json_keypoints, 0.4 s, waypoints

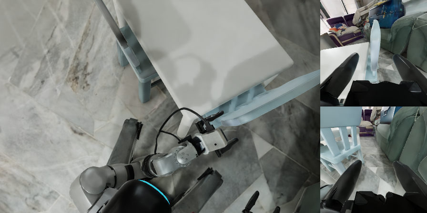R 293 -333 420, 99 0 -17, 0 -100 0, 69. L 368 -68 612, 91 -36 -19, -40 -89 -22, 77. Camera 126 -2 1304, 24 18 -95, 60 -80 0
{"right": {"points": [175.1, -332.3, 440.0, 293.5, -288.2, 419.8, 293.2, -377.3, 419.8]}, "left": {"points": [259.0, -24.5, 635.2, 348.7, -111.5, 601.2, 387.9, -24.9, 622.6]}}

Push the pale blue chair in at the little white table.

{"right": {"points": [175.1, -332.2, 440.1, 293.6, -287.4, 419.9, 293.3, -377.7, 419.9]}, "left": {"points": [239.2, -17.5, 635.7, 329.8, -103.3, 600.7, 368.2, -15.9, 622.8]}}
